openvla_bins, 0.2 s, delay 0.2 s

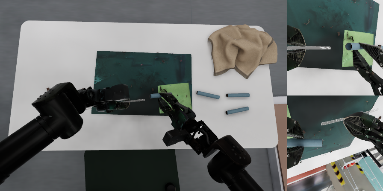R 72 3 782, -54 -62 57, 26 -77 -59, 17. L -70 25 798, 48 7 87, 14 98 -16, 6. Camera 850, 5 -17 -98

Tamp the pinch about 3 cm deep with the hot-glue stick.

128 128 128 128 128 128 28 129 128 135 128 128 128 0
